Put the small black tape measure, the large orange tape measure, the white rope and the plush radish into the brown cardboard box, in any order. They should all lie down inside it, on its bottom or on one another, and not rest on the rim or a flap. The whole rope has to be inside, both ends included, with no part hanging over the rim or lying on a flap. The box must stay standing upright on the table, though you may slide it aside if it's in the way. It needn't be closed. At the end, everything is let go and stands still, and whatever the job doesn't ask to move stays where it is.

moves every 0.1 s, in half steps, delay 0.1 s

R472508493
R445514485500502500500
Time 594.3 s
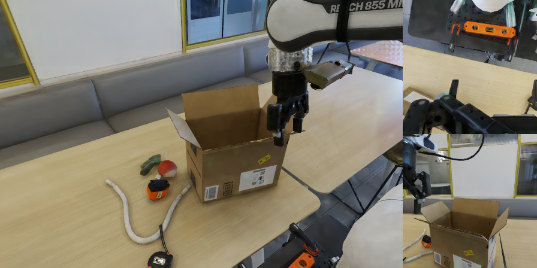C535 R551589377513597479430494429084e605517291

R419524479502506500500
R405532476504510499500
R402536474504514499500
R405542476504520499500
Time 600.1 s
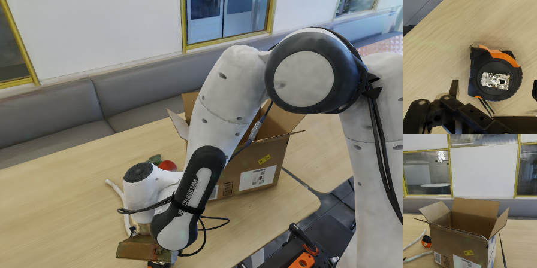C535 R467685355506600495401506511084e538531349

R496530499
R496524499
R496520499
R496518499
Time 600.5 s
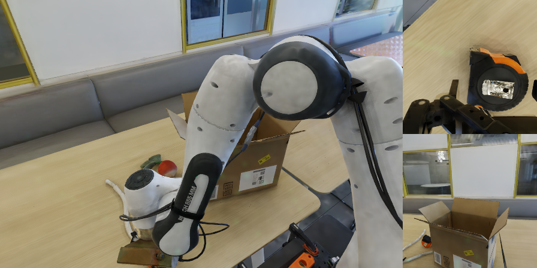C535 R467689355506600495401506511084e535534350

R496518499
R496520499
R496514499
R496510499
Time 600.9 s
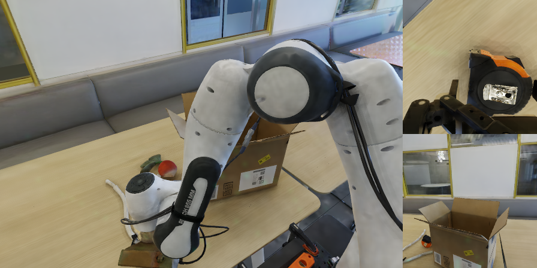C535 R467692355506600495401506511084e533536351

R496504499
R496500499
R496498499
R496498499
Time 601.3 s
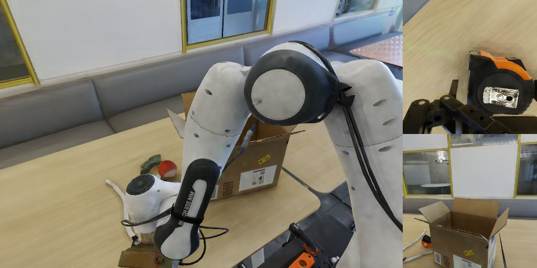C535 R467693354506600495401506511084e532536351

hold
hold
hold
hold
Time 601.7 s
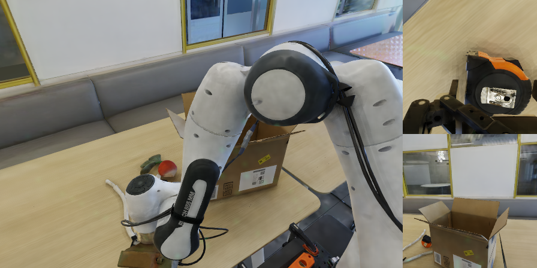C535 R466693354505600495401505511084e532536351

hold
R502500500498500500460
R502500500498500500460
R502500500498500500460
R502500500498500500460
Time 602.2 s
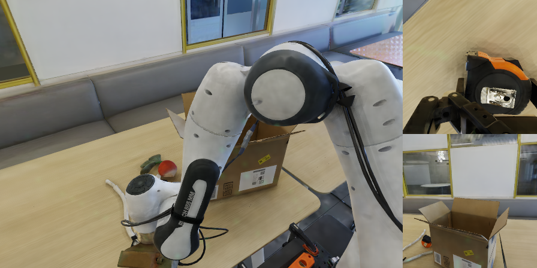C535 R466693354505600495401505511071e532536351

R502500500498500500460
R502500500498500500460
R502500500498500500460
hold
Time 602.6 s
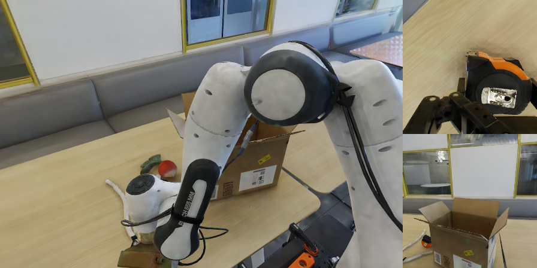C535 R466693354505600495401505511070e532537351

hold
hold
hold
R500468498
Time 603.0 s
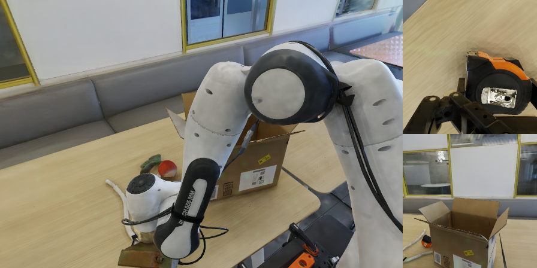C535 R466693355504600495401505512070e533536352

R498436500
R501390506500504500490
R508350513502508498490
R521324517503512495490
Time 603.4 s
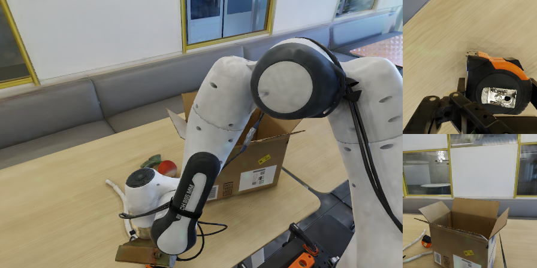C535 R464688355503600493401504512070e536534351

R526360512505508495490
R534360510505510495490
R542360511503516493490
R544346517501522494490
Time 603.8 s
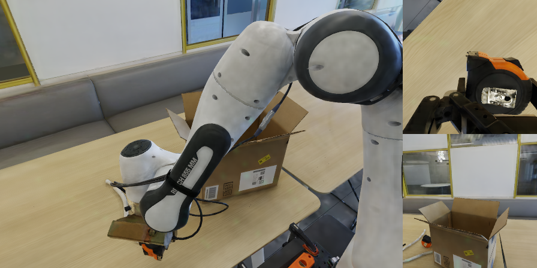C535 R464668358503600493402504518070e547523344

R547332526503528493490
R550326532503530493490
R557328535503532493490
R557332539503532493490
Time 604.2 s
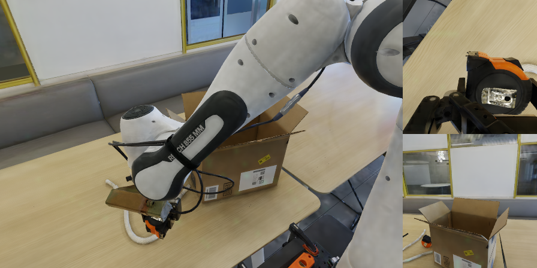C535 R469647363504600493405506531070e559515334

R561340548503534495490
R562346556501536496490
R566358568499538496490
R569366573499538496490
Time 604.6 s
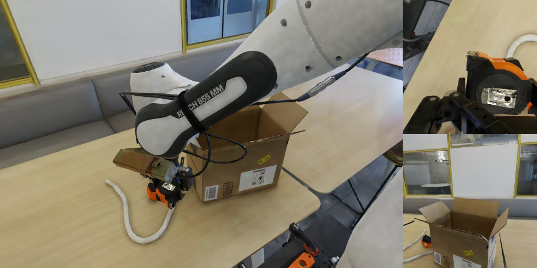C535 R478627372506600494411508546070e569511324

R565390572497536496490
R558408565496532499490
R550424556496530499490
R532442535496522499490
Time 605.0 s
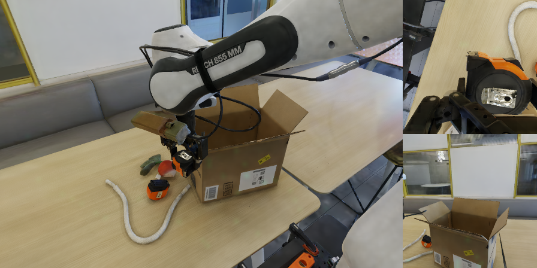C535 R488613385506600493420509559070e575510319

R533448537496522499490
R536448543496522499490
R544446555494524501490
R534452545496520501490
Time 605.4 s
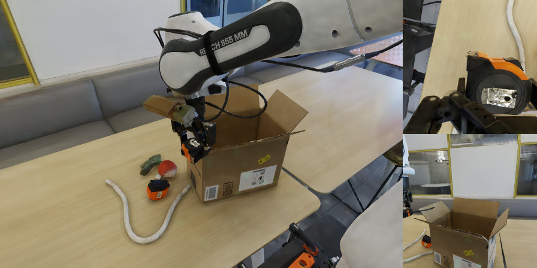C535 R494609393506599492425510566070e576510320

R537454548496520501490
R537458550494520499490
R543458562494522499490
R533464549494518499490
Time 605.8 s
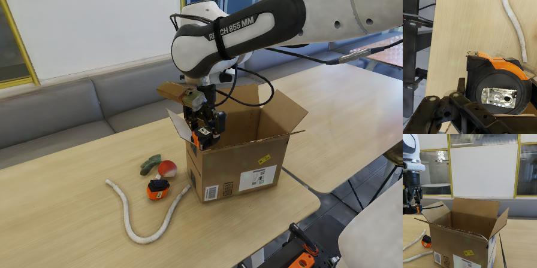C535 R501605401504599490432510573070e577509321

R534468555494518499490
R535470561494520499490
R541470570492522499490
R532472557494518499490
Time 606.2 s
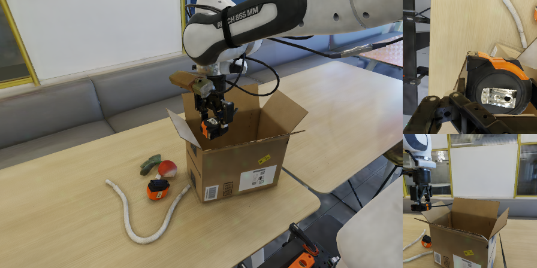C535 R507603410503599489439511578070e577510324

R533474561493516497490
R533476563493516497490
R541476572493518497490
R533476559495514497490
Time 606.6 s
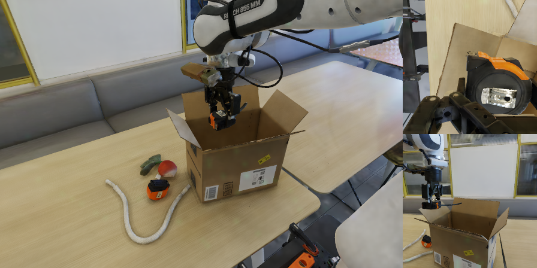C535 R514602420501599486446512583070e576510329

R538478565495512495490
R538480568495510495490
R546480577495510495490
R537480563497508494490
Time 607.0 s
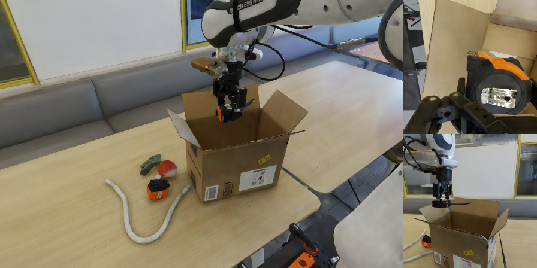C535 R520602429500599485452513587070e575511335

R540484566497506494490
R538486565497504494490
R538486565497504494490
R537486561497504496490
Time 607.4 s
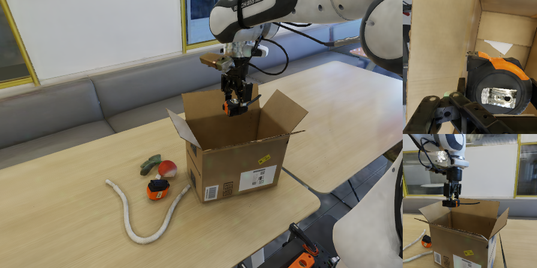C535 R526602439500599485455514588070e574513341

R526484544
R521486537
R515486530
R515488526497498494490
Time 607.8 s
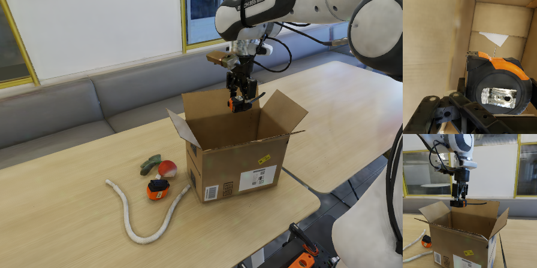C535 R530603445499599484457514589070e574514346

R514488524497500494490
R516488522
R516486522
R516486520
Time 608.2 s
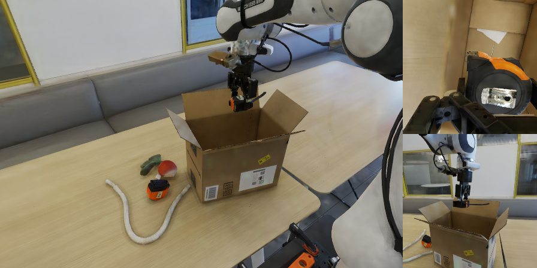C535 R532604448499599484457514589070e574515348

R514486520
R511484516
R508484511
R507482507
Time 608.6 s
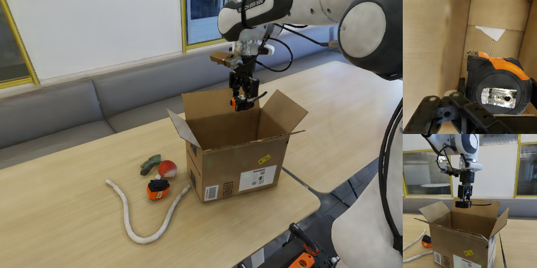C535 R533605451499599484458514589070e573516350

R505480503
R505480503
R505480503
R503482504
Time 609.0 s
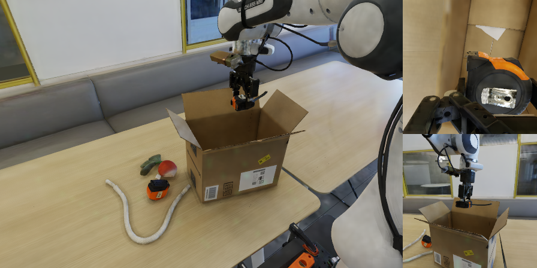C535 R533604451500599483457515589070e573516351

R500490502
R498496502
hold
hold
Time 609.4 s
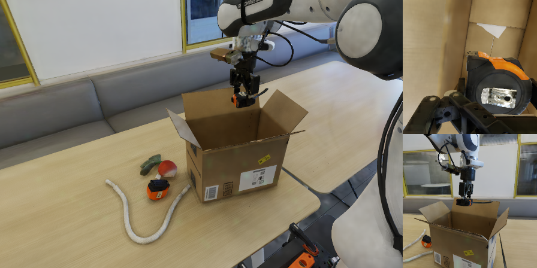C535 R534602452501599483457516589070e573517351

hold
hold
hold
hold
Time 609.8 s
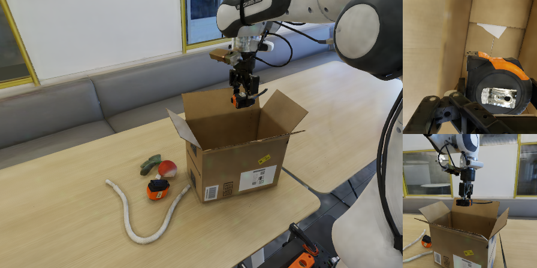C535 R534603452502599483457516589070e573517352

R501528496
R501558494
R501558494
R501576496
R501586496
R501598496
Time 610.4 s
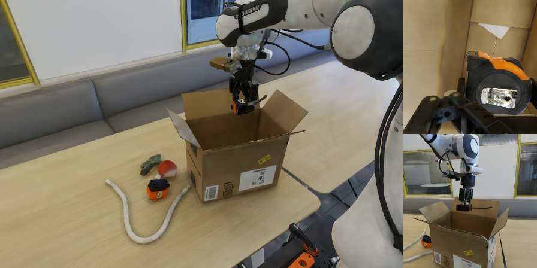C535 R534611451502598481457518589070e572518353

R501574494
R501578494
R501580496
R501590496
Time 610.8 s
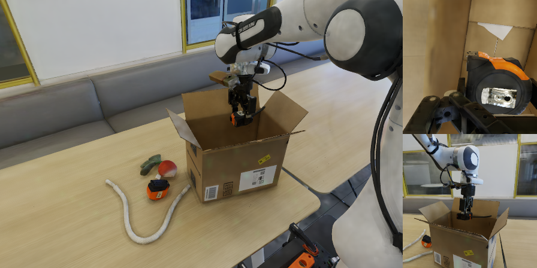C535 R534623451502598481458518589070e571519356

R501572494
R501576494
R501580496
R501592496
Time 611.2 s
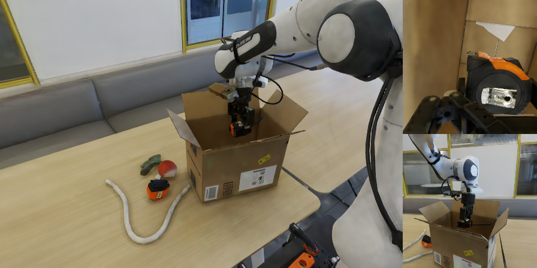C535 R534634451503598481458518589070e570521359

R501572496
R501576494
R501580496
R501590496504500501490
